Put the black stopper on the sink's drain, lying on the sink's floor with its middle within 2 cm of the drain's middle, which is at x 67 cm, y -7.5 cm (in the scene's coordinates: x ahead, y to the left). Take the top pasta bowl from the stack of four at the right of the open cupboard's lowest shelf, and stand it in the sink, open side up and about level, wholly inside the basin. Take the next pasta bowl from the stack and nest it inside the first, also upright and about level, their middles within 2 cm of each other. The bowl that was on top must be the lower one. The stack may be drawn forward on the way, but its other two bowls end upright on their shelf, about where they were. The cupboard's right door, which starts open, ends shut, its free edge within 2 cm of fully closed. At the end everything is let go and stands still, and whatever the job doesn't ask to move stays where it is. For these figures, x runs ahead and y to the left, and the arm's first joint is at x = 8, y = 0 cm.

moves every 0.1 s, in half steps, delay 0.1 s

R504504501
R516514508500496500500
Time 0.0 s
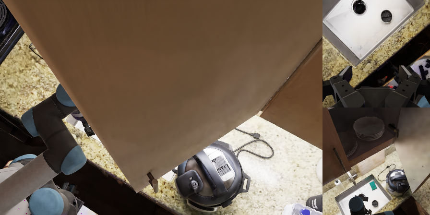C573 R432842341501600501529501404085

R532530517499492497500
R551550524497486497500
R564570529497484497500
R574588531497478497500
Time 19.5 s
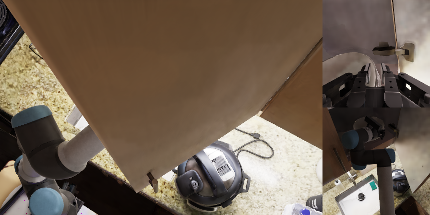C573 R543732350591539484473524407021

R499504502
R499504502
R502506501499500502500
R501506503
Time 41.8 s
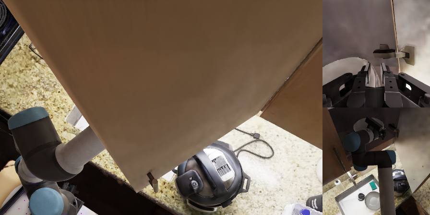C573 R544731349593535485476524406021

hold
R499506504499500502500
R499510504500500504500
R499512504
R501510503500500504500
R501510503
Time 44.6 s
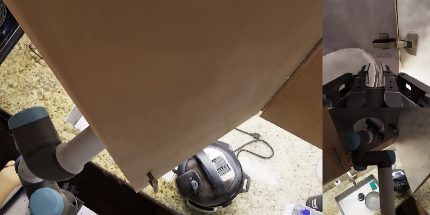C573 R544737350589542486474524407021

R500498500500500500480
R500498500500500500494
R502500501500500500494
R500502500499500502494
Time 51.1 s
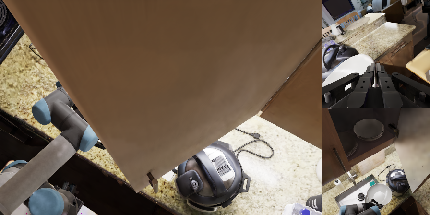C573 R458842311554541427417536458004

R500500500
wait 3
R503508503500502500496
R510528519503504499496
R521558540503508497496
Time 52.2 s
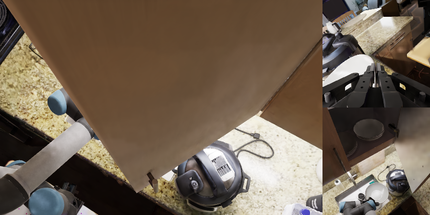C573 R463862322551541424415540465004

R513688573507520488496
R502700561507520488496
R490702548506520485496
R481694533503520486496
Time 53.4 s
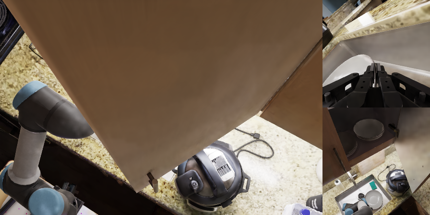C573 R459934337537537415419557489004

hold
R497504501
R498508499
R500510500
R500510500
R500510500
R500510500
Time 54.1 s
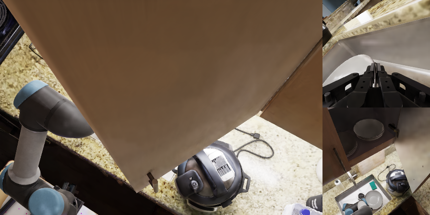C573 R459935338537537415419557489004

R500508500
R500506500
R500506500
R500506500
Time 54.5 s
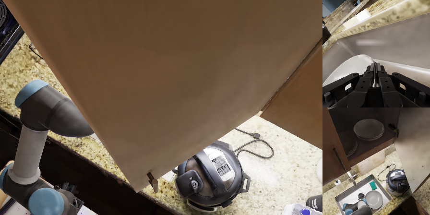C573 R459937338537537415419557489004

R500506500
R500506500
R502508501
R502508501
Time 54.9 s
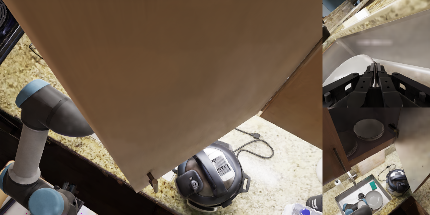C573 R459938337537537415419557489004

R500508500
R500506500
R500506500
R500506500
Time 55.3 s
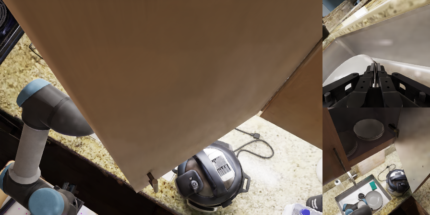C573 R459939338537537415419557489004

R500504500
hold
hold
hold
R500500500500500500517
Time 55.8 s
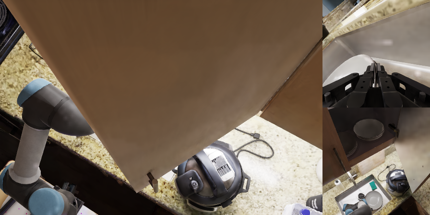C573 R459939338537537415418557489004

R500500500500500500517
R500500500500500500517
R500500500500500500506
R494490500
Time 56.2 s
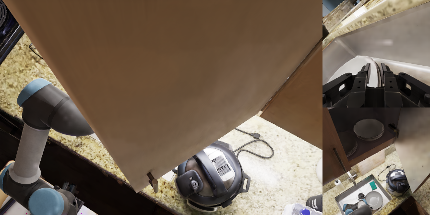C573 R459939338537537415419557489021

R487480499
R490480498
R494478498
R496474499
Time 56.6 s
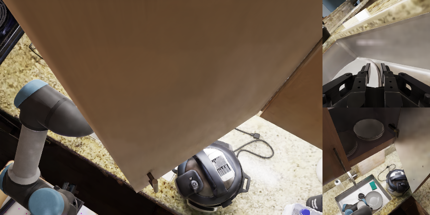C573 R458937338537537415419557489021

R494466498
R494478498
R497490497
R497498497
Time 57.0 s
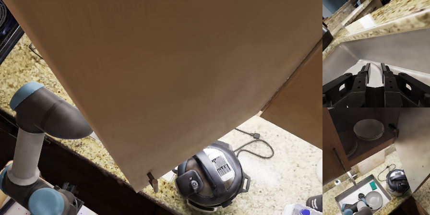C573 R457932338537537415419557489021

R497498497
R497498497
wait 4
R501496498505504498500
R502490494521518489500
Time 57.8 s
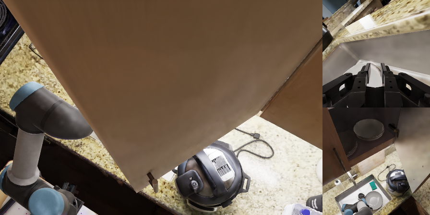C573 R457932337537537415419557490021

R506478490542538475500
R511468489562558462500
R519458495579576451500
R529446507592588445500
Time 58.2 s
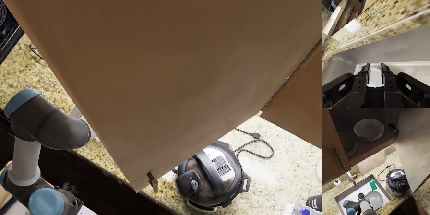C573 R458929336526552418428566519021

R542432520599596442500
R554414532604598441500
R565394536605596444500
R572372536604590448500
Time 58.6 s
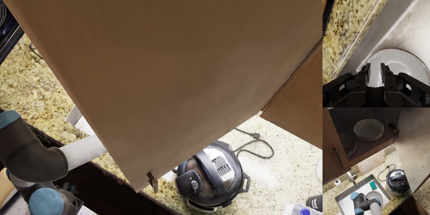C573 R466915340513590459492542590021

R568360530595578453500
R560358523587566458500
R546372515573550466500
R533396508555536474500
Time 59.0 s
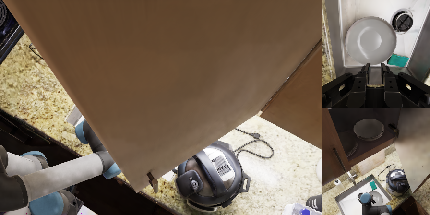C573 R477890346533594507541479589021

R518434503534520483500
R509470499516510493500
R503494499
hold
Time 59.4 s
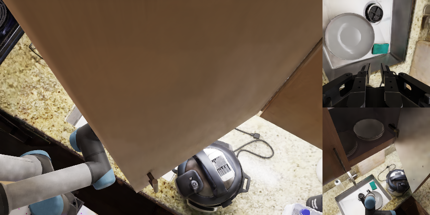C573 R480878347543588521549458576021

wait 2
R504500500
R507498503504500501500
R514494508507498503500
R520490514515498506500
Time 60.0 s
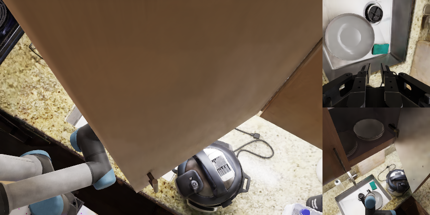C573 R481878347543588522549457576021

R527486519519498507500
R533480521524498509500
R541472522528496511500
R548464521532496510500
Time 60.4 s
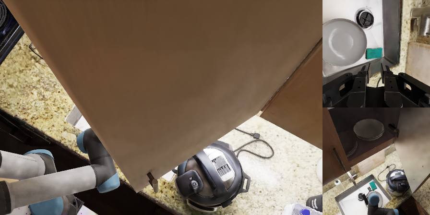C573 R486875350538586534550450571021

R552456520535496509500
R558446516540498507500
R562436511543498506500
R569424503545498505500
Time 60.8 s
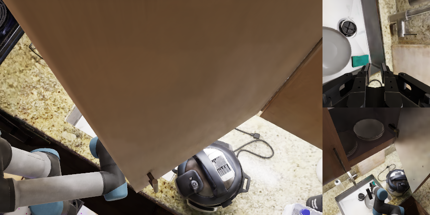C573 R494869353533579551552440561021

R573414494548496503500
R576402482551496500500
R575394471552498499500
R574384458551498496500
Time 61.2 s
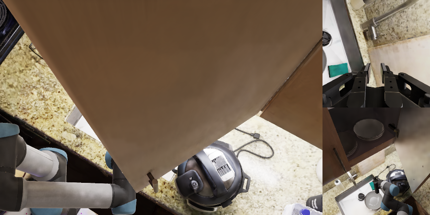C573 R508851352530558576552423537021

R573378443550500492500
R570374428551500490500
R565372416550500487500
R558372404549500484500
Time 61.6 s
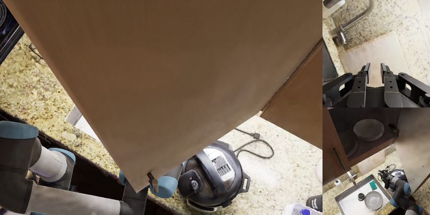C573 R520832343532532589549414514021

R549372395548502482500
R540378389545502483500
R532384384541502482500
R524392383538502480500
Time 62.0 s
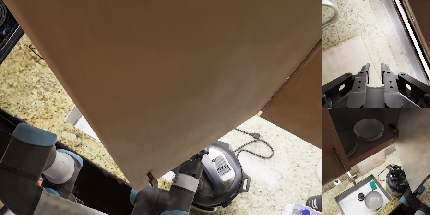C573 R529806323533497594539409484021

R515400384536504479500
R507412391531504482500
R502424400525504484500
R499436414523502485500
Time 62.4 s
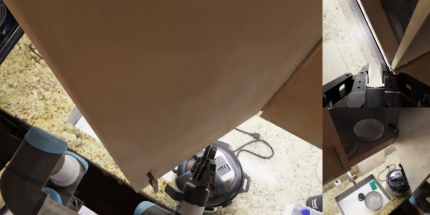C573 R532788302534473590527411463021

R498448428518502488500
R497462447514502491500
R498478465507500494500
R499492485
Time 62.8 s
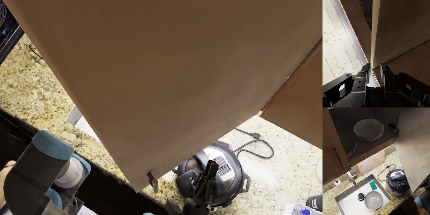C573 R531779290532461586520414453021

R502498494
hold
hold
hold
R494488500506492490480
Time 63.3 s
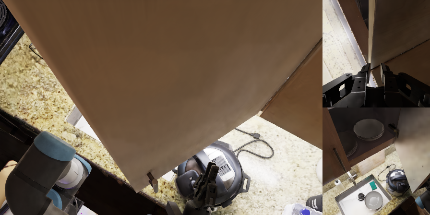C573 R531778289532460586520414453021

R485478499511482476480
R481472499514476469480
R481472499513474466494
R480472501512476468500
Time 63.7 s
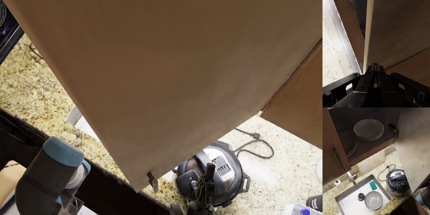C573 R529775289516451586513415449001

R480472501513474466500
R479474505511478470500
R478476507513478473499
R477486515508488484499
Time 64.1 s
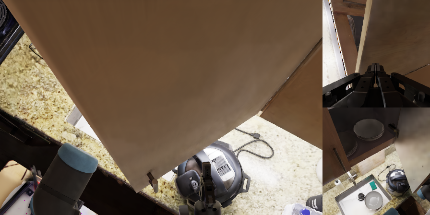C573 R526770289495444583505417445001

R479492522505494491499
R479498526
R480498529502500501499
R480500529504500501499
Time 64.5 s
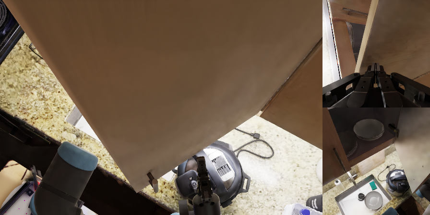C573 R521768292486442580501419441001

R480500531
R480498531504502501499
R480498531
R481498531
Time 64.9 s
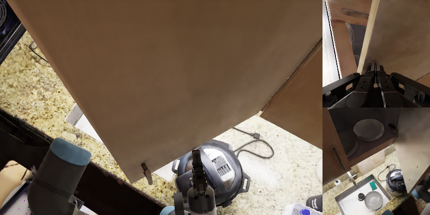C573 R519768296487440579502420440001

R481498533503500499499
R483498534
R483498534504502501499
R485498535
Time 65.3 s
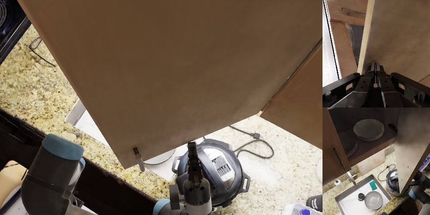C573 R516768302488438578502422438001

R485498535
R486498535503500499499
R486500535
R486500535504502501499
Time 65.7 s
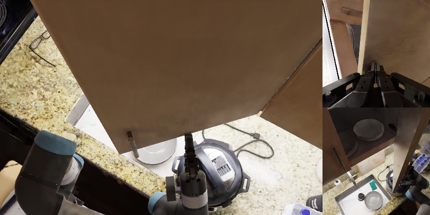C573 R514768308489437577502423437001

R486500535
R488498536
R490498537502500501499
R491498535
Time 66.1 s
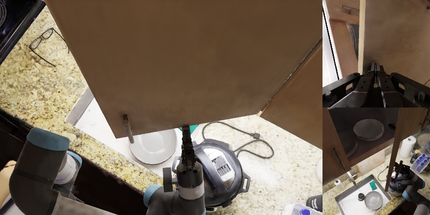C573 R512768314491436576502423436001

R493500536504502501499
R493500536
R495500536504502500499
R495500536
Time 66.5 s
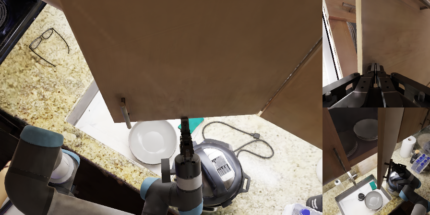C573 R511767319492434575502425434001

R495500535504502501499
R495500535
R497500535
R499500536502500501499
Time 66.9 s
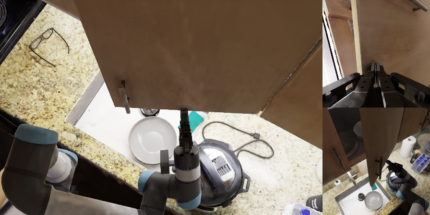C573 R511767325493433574501426433001

R499498536
R499498536504502500499
R500496534
R500496523
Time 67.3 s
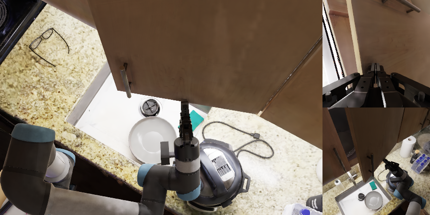C573 R512768331494432573501427431001

R500496522
R502498522502500501499
R501500524
R503500520
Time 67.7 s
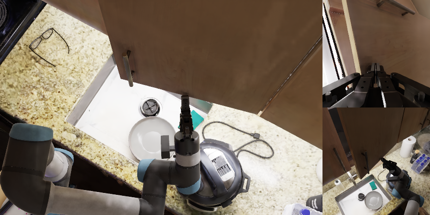C573 R512767335494431572501428431001

R504498519502502501499
R505498519
R502500516
R501498513
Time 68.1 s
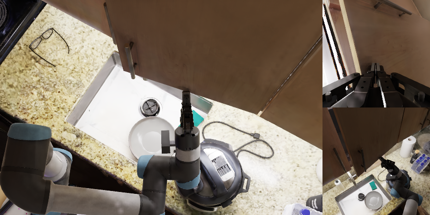C573 R513767338495430571501429430001

R504498512
R504500512
R504500512502500501499
R502500511
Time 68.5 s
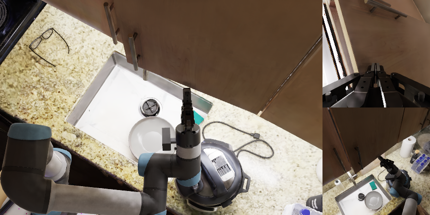C573 R513767341495429571501429429001

R502500511
R503500508
R503500508
R503500508
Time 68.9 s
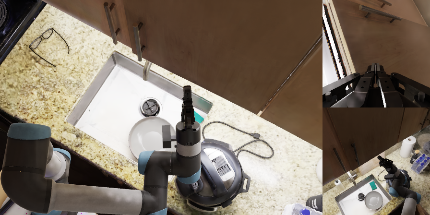C573 R514767342496429570501430429001

R501500509
R502500507
R502500507
R502500507
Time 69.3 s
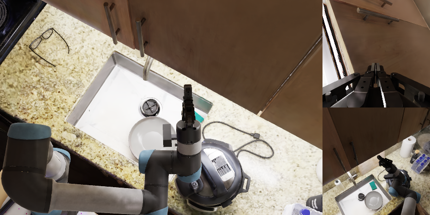C573 R514767343496429570501430429001

R502500507502500501499
R503502508
R503502508
R503500508
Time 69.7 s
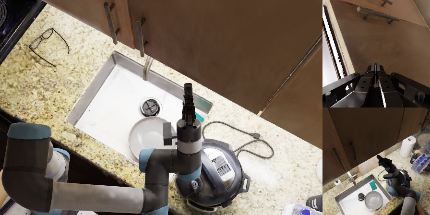C573 R514767344496428569501431428001

R502500507
R502500507
R500500504
hold
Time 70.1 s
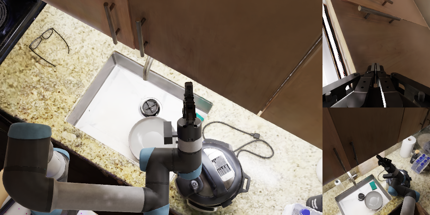C573 R515767345496428569501431428001

hold
hold
R497494492500502500540
R492488482500502500540
R486484475500500500540
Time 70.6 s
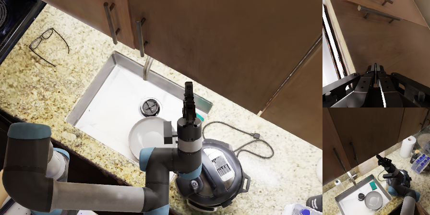C573 R515766344496428569501431428008

R487486478500500500540
R487486478500500500540
R489484474500500500540
R487484472500500500534
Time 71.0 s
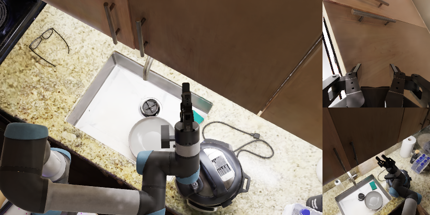C573 R513764341496428570500430428051

R488486476500500500522
R487486478502500501509
R486484475
R485484471
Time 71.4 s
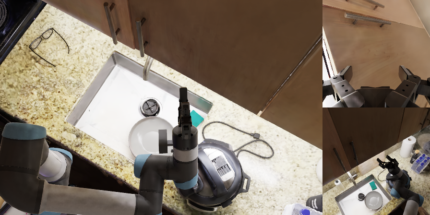C573 R511761337496428569501430428085

R486486475
R491492486
R496496494
R499500497
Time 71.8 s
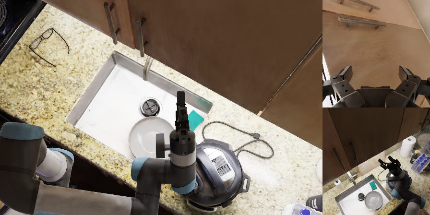C573 R509759333496428569501431428085

hold
hold
hold
hold
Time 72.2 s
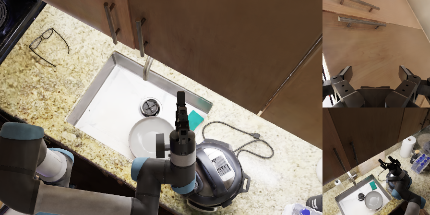C573 R509759333496428569501431428085

hold
hold
hold
hold
